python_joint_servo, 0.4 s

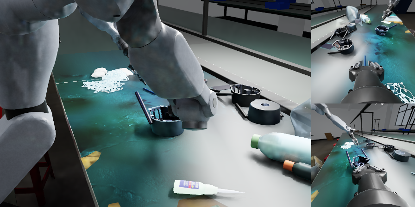R joints -132 -27 57 98 75 25 -34, 448 -160 103, 31 85 -44, 94 -35 -1, 0. L joints 139 30 -62 -68 -71 -22 51, 512 340 44, 22 -68 -70, -96 -29 -1, 28. Camera 26 -1044 509, 33 87 -36, 94 -35 0
right.servo_j([-2.309, -0.470, 0.991, 1.710, 1.312, 0.445, -0.588])
right.gripper.move(0.000)
left.servo_j([2.427, 0.515, -1.074, -1.182, -1.243, -0.387, 0.886])
left.gripper.move(0.028)

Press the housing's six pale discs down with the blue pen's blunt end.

right.servo_j([-2.436, -0.570, 1.066, 1.602, 1.330, 0.523, -0.638])
left.servo_j([2.492, 0.584, -1.093, -1.101, -1.252, -0.428, 0.928])
left.gripper.move(0.027)
